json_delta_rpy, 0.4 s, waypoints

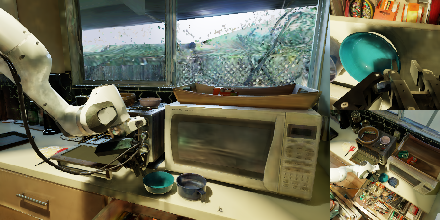R 592 -182 65, 23 -24 -94, -12 96 -27, 26. Camera 25 -605 436, 86 48 -19, 48 -88 -1

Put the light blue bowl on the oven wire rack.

{"arm": {"position": {"x": 11.4, "y": -8.3, "z": -24.5}, "rotation": {"roll": -0.1, "pitch": 0.0, "yaw": 0.1}}}
